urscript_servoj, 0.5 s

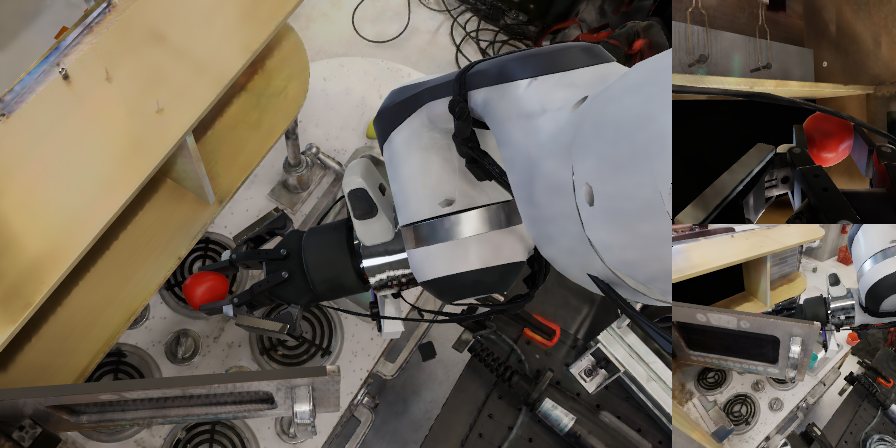R joints 13 23 -18 -137 127 118 -155, 599 85 289, 70 62 -35, -65 76 4, 37. Camera 363 206 970, 23 -34 -91, -82 -57 0
servoj([0.2219, 0.4082, -0.3220, -2.3854, 2.2121, 2.0533, -2.7083])
rq_move(148)

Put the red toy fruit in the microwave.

servoj([0.2356, 0.3963, -0.3311, -2.3950, 2.2554, 2.0263, -2.7549])
rq_move(254)
